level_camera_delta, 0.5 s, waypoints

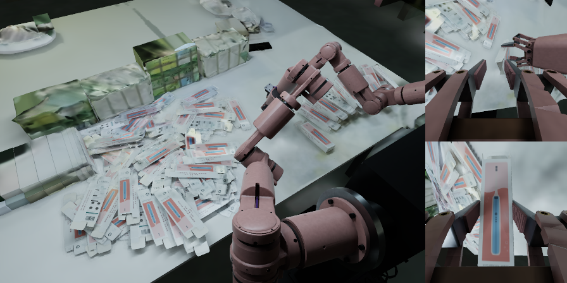R 249 829 867, -50 87 -1, 82 47 -32, 48. L 219 702 756, 0 86 50, 78 -32 55, 33. Camera 962, 0 77 64, 100 0 0

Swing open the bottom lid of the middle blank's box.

R500499499491515500489 L506491506500496497501
